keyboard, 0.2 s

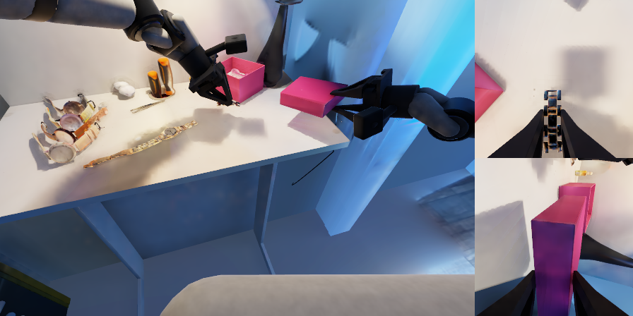R 211 268 431, -70 36 62, -27 -93 24, 32. L -22 297 482, 57 82 2, 3 0 -100, 15. Base. Camera 348, 0 72 70, 100 0 0

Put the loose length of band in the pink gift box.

R> x2 L> r2 x6
